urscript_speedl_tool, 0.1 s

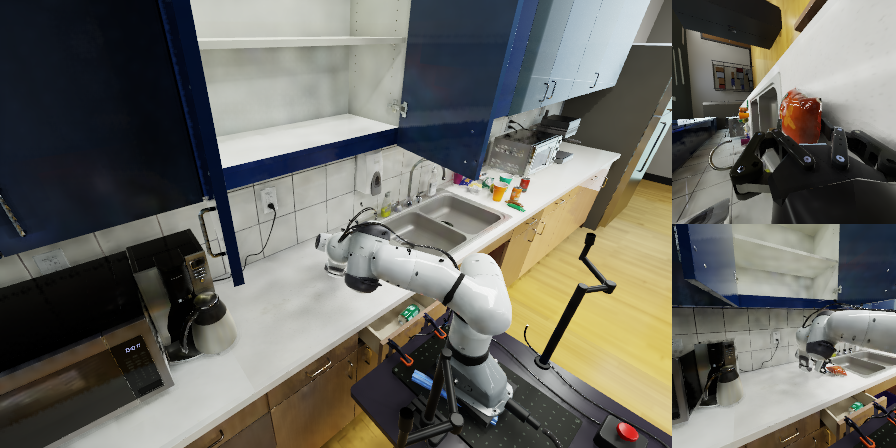R 211 936 1245, 85 45 27, -39 89 -25, 70. Camera 994, 0 52 86, 100 0 0

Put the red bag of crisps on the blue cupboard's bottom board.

speedl(in_tool([0.003, 0.000, 0.041, -0.03, 0.01, 0.00]), a=5)
rq_move(50)
